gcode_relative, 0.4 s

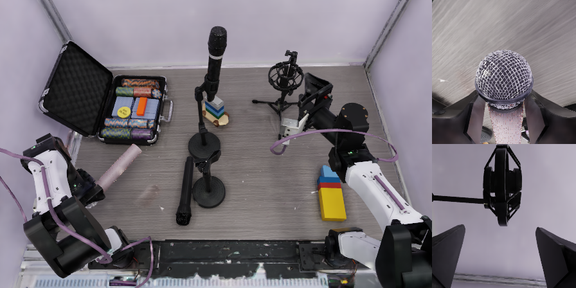R 390 -211 295, 82 57 -6, 4 4 100, 82. L 164 390 109, -14 2 -99, 63 77 -7, 43. Camera -159 12 964, 49 2 -87, 0 -100 -3

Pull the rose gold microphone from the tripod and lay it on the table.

T1 G91 G1 X0.0 Y0.1 Z-0.4 A0.0 B0.0 C0.0 S82.0
T2 G91 G1 X-4.3 Y5.6 Z-46.7 A-1.0 B2.6 C3.9 S1.9
